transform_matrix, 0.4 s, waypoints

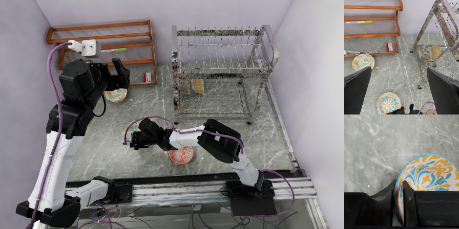R 238 208 39, 14 84 -53, 94 6 34, 11. L 319 209 448, 96 -21 -19, -18 -97 17, 90. Camera -162 33 973, 50 -2 -86, -4 -100 -1
right matrix: -0.313 0.940 0.137 0.238 0.540 0.058 0.840 0.208 0.782 0.336 -0.525 0.039; gripper: 0.011
left matrix: 0.224 -0.175 0.959 0.319 0.131 -0.969 -0.208 0.209 0.966 0.172 -0.194 0.448; gripper: 0.090

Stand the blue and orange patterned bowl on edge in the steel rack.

right matrix: -0.313 0.941 0.126 0.236 0.544 0.069 0.836 0.207 0.779 0.331 -0.533 0.039; gripper: 0.006
left matrix: 0.223 -0.176 0.959 0.319 0.130 -0.969 -0.208 0.209 0.966 0.171 -0.193 0.449
